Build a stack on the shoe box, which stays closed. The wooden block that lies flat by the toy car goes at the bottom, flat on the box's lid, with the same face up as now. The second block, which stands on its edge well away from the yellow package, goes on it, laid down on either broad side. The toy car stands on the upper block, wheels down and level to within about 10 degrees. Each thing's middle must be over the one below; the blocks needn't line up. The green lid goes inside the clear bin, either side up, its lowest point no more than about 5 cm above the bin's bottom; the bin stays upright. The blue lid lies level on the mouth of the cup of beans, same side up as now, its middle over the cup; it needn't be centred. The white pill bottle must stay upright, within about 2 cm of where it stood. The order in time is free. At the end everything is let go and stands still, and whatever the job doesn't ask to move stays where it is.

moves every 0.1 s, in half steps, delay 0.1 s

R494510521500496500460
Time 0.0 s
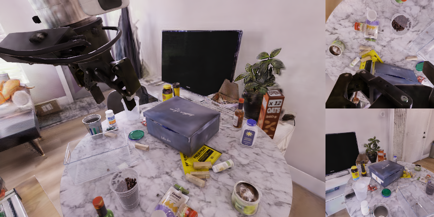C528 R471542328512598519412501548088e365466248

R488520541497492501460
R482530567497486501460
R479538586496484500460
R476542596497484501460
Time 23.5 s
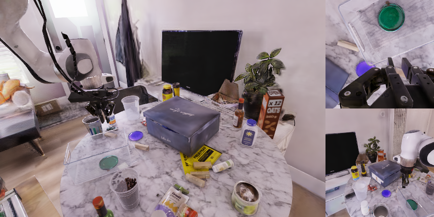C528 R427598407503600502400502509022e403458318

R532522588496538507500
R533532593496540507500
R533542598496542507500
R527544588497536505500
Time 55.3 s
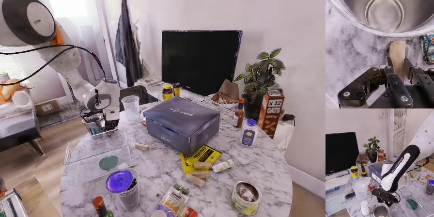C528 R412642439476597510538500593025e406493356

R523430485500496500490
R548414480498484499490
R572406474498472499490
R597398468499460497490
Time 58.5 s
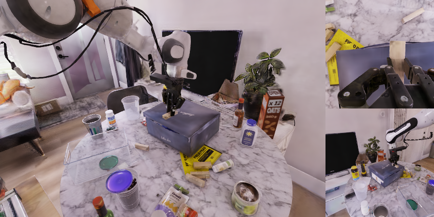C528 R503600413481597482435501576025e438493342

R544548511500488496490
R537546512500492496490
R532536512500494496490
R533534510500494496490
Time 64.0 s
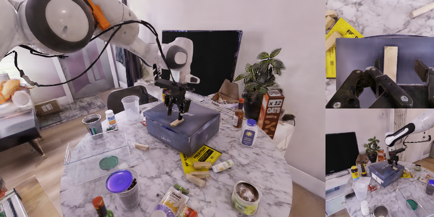C528 R504605415483597481429502571069e439498344

R388504477501476498514
R390506473501476498505
R393506472502476496500
R423504474502482496500
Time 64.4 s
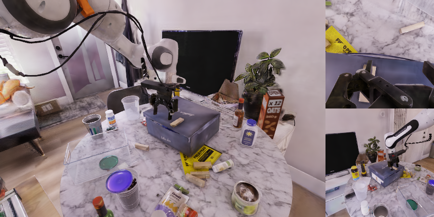C528 R487605413484596478421501561088e432488342

R429516475502482496500
R431530476504480497500
R426544478504478497500
R427562481504476497500
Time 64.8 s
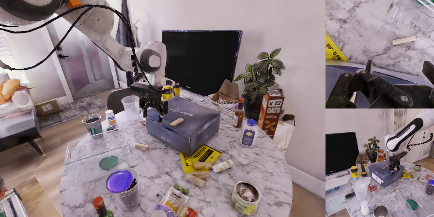C528 R476608411485596477416500554088e428483341

R432572483504476497500
R439580487504476497500
R462558490502482496500
R474564494502484496500
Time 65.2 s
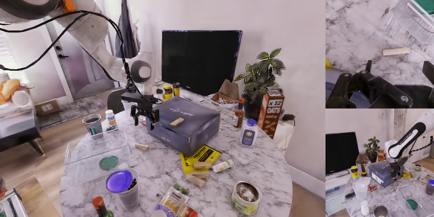C528 R465618409487596475411499545088e426483342

R483568498504484497500
R484574501504484497500
R490560502504488497500
R495556504505492496500
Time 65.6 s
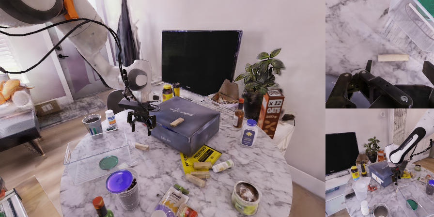C528 R462625408488596474408499539088e426485344

R499550506505494496500
R501548507503496495500
R501540507
R503538508
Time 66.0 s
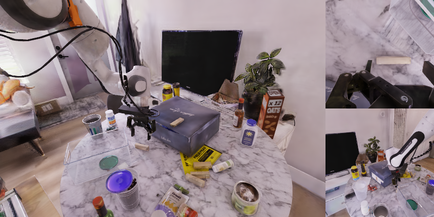C528 R462630407488596475408499538088e426487345

R504534511
R505534512
R505530512
R507530513
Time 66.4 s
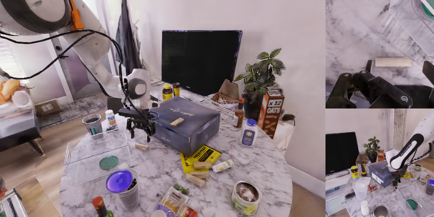C528 R461633407488596474407499538088e426488346

R507530513
R509528513
R509528513
R509524513
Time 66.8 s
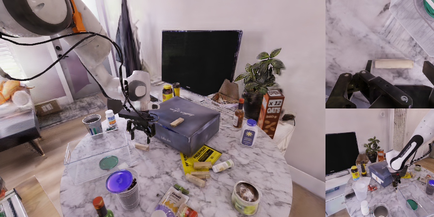C528 R461634407488596474407499538088e427489347

R508522515
R510518516
R510518516
R510516516
R510516516
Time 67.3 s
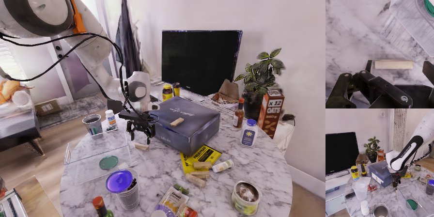C528 R461635407489596475407499538088e427490347

R507516513
R505512507
R504508505
R504502500
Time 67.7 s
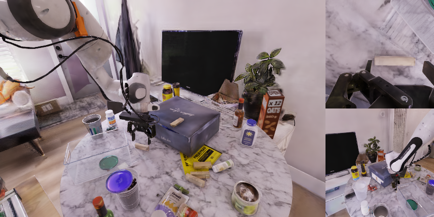C528 R461637408490597476407500536088e427491348

R504498500
R503496499
R499496497
R497496496
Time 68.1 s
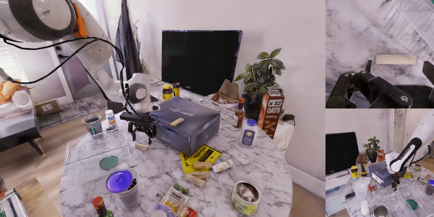C528 R462638409491597476407500537088e427492349

R497496496
R497496496
R497496496
R497496496
R497496496
R497496496
R497496496
R497496496
R497496496
R497496496
R497496496
R497504496
R497510496
R497510496
R499516497
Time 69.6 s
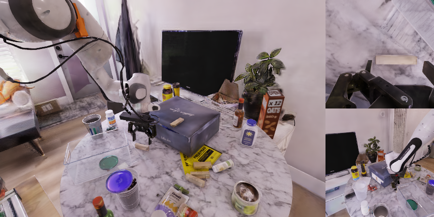C528 R462638408491597475407501537088e427492349

R501520498
R500522500
R502526501
R503532504
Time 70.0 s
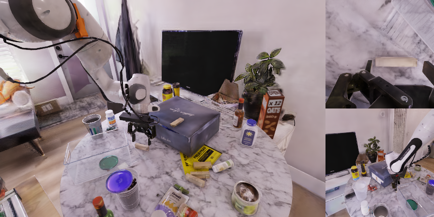C528 R462638408491596475407501537088e427492349

R504530505
R505532507
R506532510
R507530513
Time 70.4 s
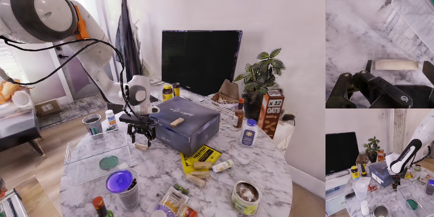C528 R461640407490596474407500537088e427493349

R507530513
R507526513
R509524513
R509522513
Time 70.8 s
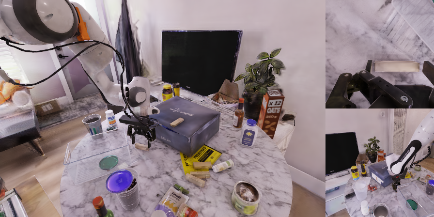C528 R461641407490596474407500537088e427494349

R508520515
R508520515
R508520515
R507518513
R506514510
